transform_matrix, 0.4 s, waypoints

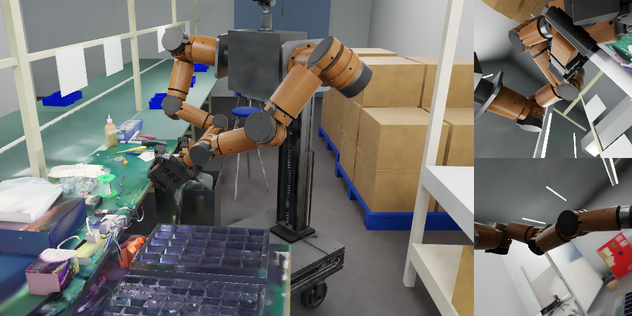R 403 -88 143, 37 81 45, -31 -35 88, 8, tips -98 -83 140, -88 -102 140, -51 -98 131, -38 -91 42, -19 -109 34. L 495 -152 153, -43 -84 34, -2 -37 -93, 10, tips -99 82 141, -86 100 141, -54 104 133, -37 91 42, -18 109 35. Base. Camera 1278 1385 766, -58 -74 -34, -79 62 0
right matrix: -0.878 -0.306 0.368 0.403 0.463 -0.352 0.813 -0.088 -0.119 0.885 0.451 0.143; gripper: 0.008; thumb: -0.098 -0.083 0.140; index: -0.088 -0.102 0.140; middle: -0.051 -0.098 0.131; ring: -0.038 -0.091 0.042; little: -0.019 -0.109 0.034
left matrix: -0.904 -0.022 -0.427 0.495 0.404 -0.371 -0.836 -0.152 -0.140 -0.928 0.345 0.153; gripper: 0.010; thumb: -0.099 0.082 0.141; index: -0.086 0.100 0.141; middle: -0.054 0.104 0.133; ring: -0.037 0.091 0.042; little: -0.018 0.109 0.035
base: 0.000 0.000 0.000

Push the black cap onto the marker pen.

right matrix: -0.878 -0.306 0.368 0.406 0.463 -0.352 0.813 -0.090 -0.119 0.885 0.451 0.142; gripper: 0.007
left matrix: -0.904 -0.022 -0.426 0.495 0.403 -0.371 -0.836 -0.152 -0.140 -0.928 0.345 0.153; gripper: 0.009; thumb: -0.100 0.082 0.140; index: -0.087 0.101 0.140; middle: -0.054 0.104 0.132; little: -0.019 0.109 0.034
